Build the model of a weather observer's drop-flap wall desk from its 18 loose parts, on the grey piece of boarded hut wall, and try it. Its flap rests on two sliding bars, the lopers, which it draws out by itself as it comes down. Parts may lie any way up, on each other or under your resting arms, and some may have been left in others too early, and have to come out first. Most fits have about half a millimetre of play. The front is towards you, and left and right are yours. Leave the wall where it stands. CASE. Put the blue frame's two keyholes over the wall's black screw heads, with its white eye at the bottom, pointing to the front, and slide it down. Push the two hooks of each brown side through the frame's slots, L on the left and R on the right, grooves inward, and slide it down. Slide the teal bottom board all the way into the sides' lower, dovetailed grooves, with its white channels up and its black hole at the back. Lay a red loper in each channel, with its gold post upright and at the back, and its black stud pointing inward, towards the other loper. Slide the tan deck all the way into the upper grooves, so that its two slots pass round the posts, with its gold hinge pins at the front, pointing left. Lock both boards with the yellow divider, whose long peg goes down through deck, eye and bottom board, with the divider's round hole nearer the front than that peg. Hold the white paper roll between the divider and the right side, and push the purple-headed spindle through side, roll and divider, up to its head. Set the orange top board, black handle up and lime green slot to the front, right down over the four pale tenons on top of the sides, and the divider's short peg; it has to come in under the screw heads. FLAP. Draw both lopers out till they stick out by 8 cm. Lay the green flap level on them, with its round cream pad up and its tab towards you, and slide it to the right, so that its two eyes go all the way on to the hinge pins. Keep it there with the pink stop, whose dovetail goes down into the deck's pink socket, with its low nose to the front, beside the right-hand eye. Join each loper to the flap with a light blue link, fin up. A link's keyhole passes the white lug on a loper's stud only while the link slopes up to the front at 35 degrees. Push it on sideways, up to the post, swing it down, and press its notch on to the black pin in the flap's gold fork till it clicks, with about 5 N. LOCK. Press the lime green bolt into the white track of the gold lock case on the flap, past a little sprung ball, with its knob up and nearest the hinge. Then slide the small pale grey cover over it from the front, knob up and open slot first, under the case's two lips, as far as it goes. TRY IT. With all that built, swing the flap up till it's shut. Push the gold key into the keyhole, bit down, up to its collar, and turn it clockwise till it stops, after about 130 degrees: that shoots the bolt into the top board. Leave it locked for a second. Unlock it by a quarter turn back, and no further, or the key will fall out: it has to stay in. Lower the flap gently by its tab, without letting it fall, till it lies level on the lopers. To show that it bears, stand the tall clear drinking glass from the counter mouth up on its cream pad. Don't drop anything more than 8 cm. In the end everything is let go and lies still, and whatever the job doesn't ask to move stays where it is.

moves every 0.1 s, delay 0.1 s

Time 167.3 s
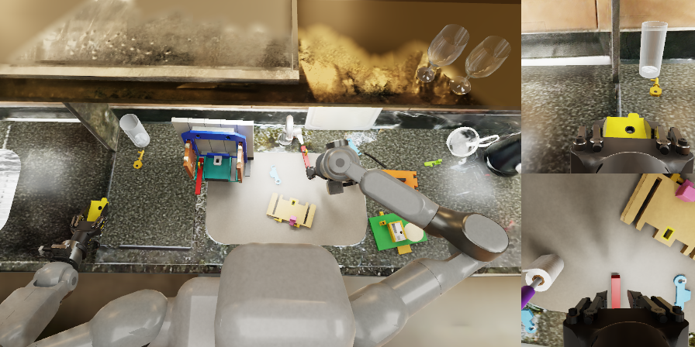C570 R549786354496597524402501481031e626702281 L370784329505548588600500495055e364675210

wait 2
R500506501
R501512502
R500514501500501500500
R499515501e498494505
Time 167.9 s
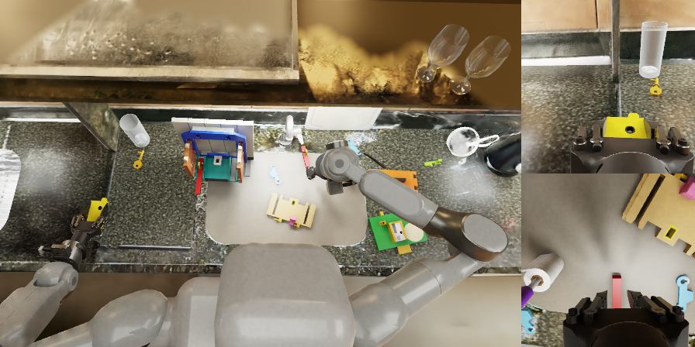C570 R549788355496597525402501481031e626703281 L370784329505548588600500495055e364675210

R498516501e497492507
R501514503
R500512503
R500509501
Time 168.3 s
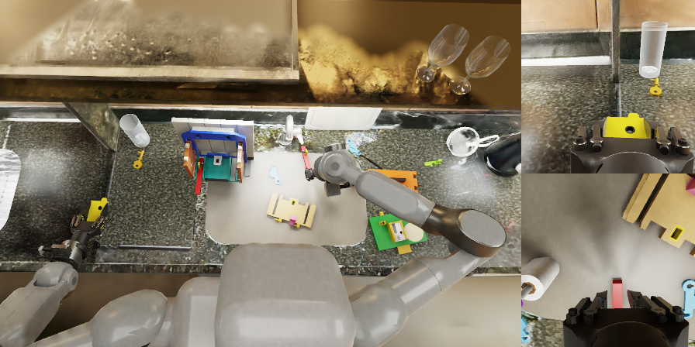C570 R549794355497597525402501482031e625702283 L370784329505548588600500495055e364675210

R499508500
R499508501e498493505
R499508501e497491506
R501506502
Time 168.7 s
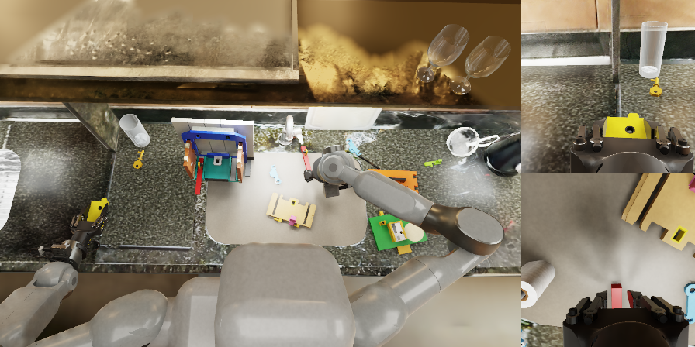C570 R549797355496597524402501482031e625701284 L370784329505548588600500495055e364675210

R500506502
R499508501
R499506501e498495505
R500503500e498494504
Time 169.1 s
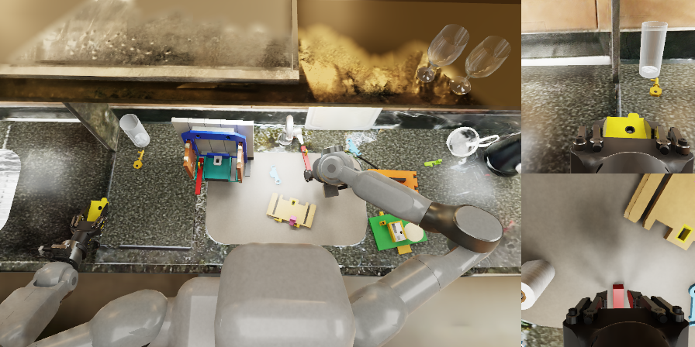C570 R549799356496597525402501482031e624700285 L370784329505548588600500495055e364675210

R501500502500500500476
R499500501500500500476
R500501500500500500484
R499501500500500500492
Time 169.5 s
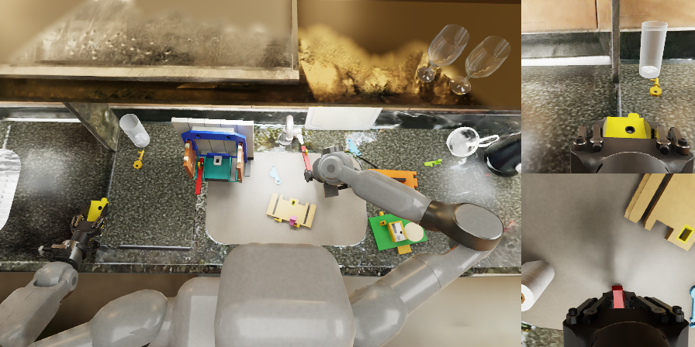C570 R549800356497597525402501482016e624699285 L370784329505548588600500495055e364675210

R499500500500500500492
R500500500500500500492
R500498500
R500495500
R500488500
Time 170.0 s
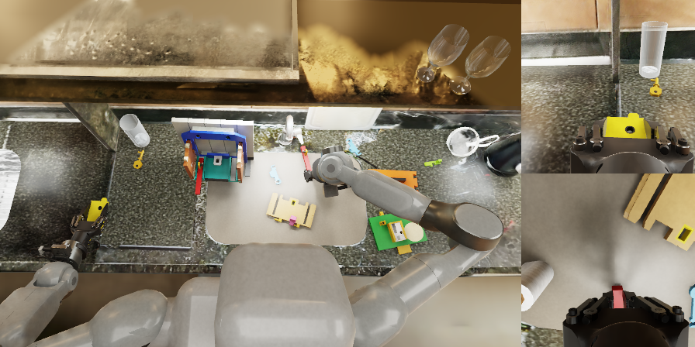C570 R549799356497597525402501482016e624699285 L370784329505548588600500495055e364675210

R500482501
R500483502e501485500
R501487503e500485501
R501493502
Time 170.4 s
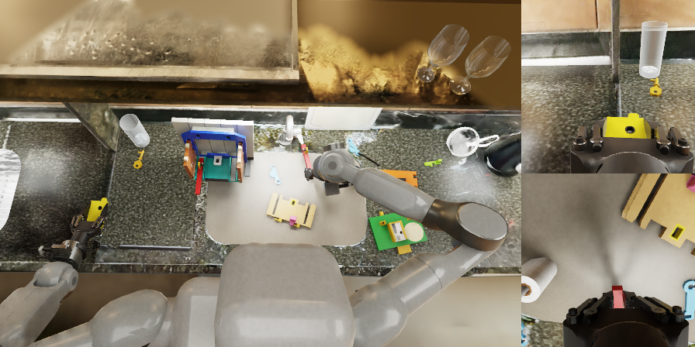C570 R549794355497597524402501482016e624696285 L370784329505548588600500495055e364675210

R499496501
R499499500
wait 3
R499499494
R499499489
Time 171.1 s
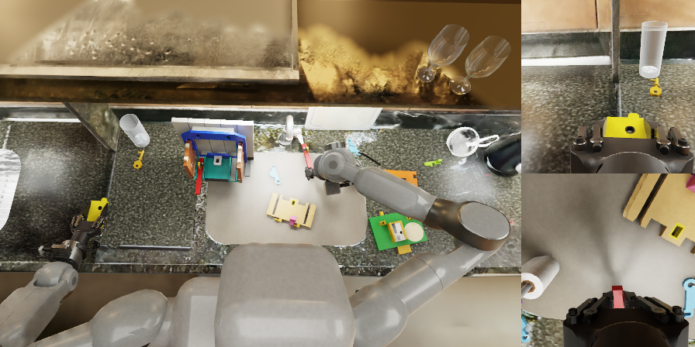C570 R549793355497597525402501482016e625694285 L370784329505548588600500495055e364675210

R500500487
R501500488
R501500489e502492496
R501500490e502491497
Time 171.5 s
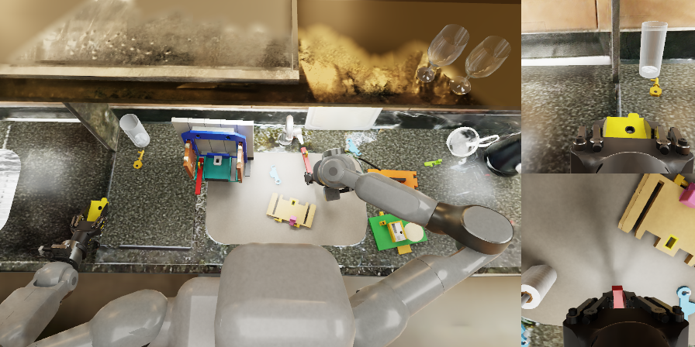C570 R548793351496597525402501482016e626694283 L370784329505548588600500495055e364675210

R501499493
R501500493
R501500493
R501500493
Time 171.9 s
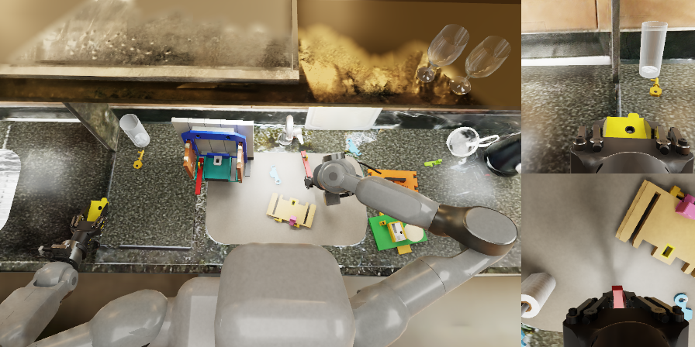C570 R548793348496597525402501482016e626692282 L370784329505548588600500495055e364675210

R501500494
R501500494e500492499
R502500495e500491499
R501499495
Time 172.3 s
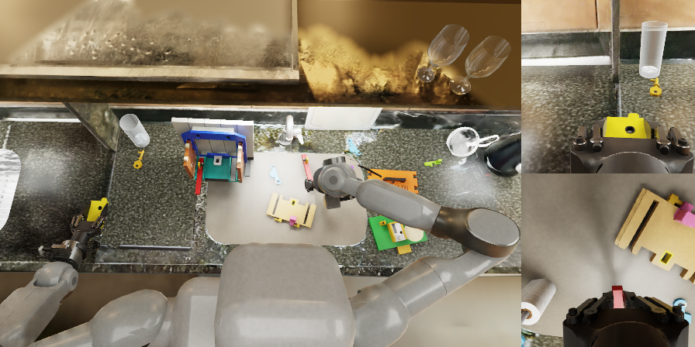C570 R548793345497597525402501482016e627691281 L370784329505548588600500495055e364675210

R499499495
R500500495
R501500495
R502500495
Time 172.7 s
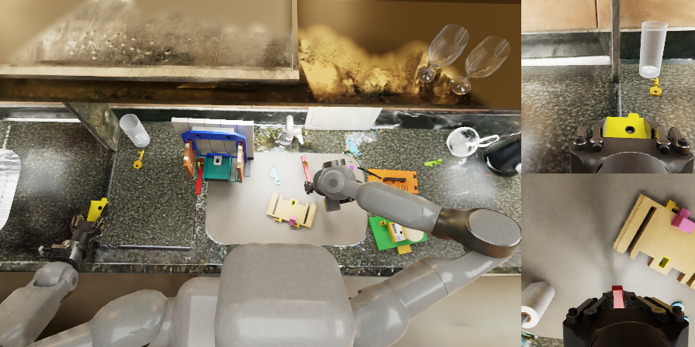C570 R548793343496597525402501482016e627690281 L370784329505548588600500495055e364675210

R501500495
R501500495e500494499
R501500495e500493500
R501499497
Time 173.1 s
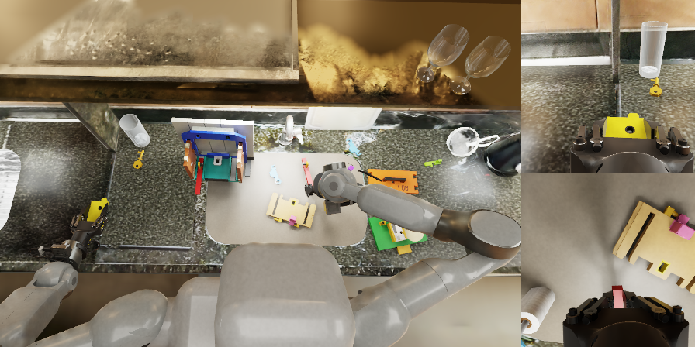C570 R548793341497597525402501482016e627689280 L370784329505548588600500495055e364675210

hold
hold
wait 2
R498495500500501501490e500499499
R494481500500502502490e501497497
